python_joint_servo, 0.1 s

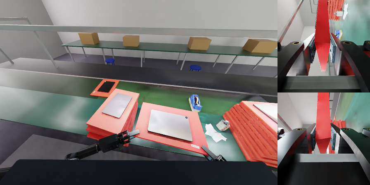R joints -109 -10 -121 -126 94 -118, 272 -345 260, 86 52 0, 0 0 -100, 21. L joints 63 25 -115 -35 -34 91, 356 13 261, 36 -93 0, 0 0 -100, 21. Torso joints 318. Base. Camera 108 2 801, 76 0 -65, 1 -100 0
right.servo_j([-1.897, -0.167, -2.115, -2.194, 1.638, -2.060])
right.gripper.move(0.021)
left.servo_j([1.096, 0.443, -2.013, -0.604, -0.596, 1.588])
left.gripper.move(0.021)
torso.move(0.318)
base.move(0.000, 0.000, 0.000)

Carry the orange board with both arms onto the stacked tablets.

right.servo_j([-1.882, -0.138, -2.115, -2.189, 1.609, -2.076])
right.gripper.move(0.000)
left.servo_j([1.097, 0.428, -1.995, -0.579, -0.623, 1.558])
left.gripper.move(0.000)
torso.move(0.322)
